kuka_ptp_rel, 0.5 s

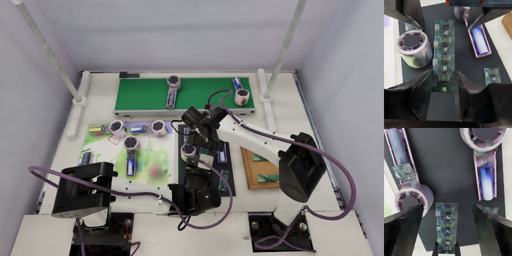R joints 49 103 81 -54 22 58, 271 -48 98, 43 -8 -90, -19 -98 0, 69. L joints -85 97 47 5 -66 -42, 184 -29 89, 94 -19 -30, -20 -98 -2, 28. Camera -113 9 851, 52 0 -86, 2 -100 2

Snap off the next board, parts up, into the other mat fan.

R: PTP_REL {A1 0.03, A2 0.02, A3 0.11, A4 -0.11, A5 0.00, A6 0.02}
R: GRIP(69.7)
L: GRIP(0.0)
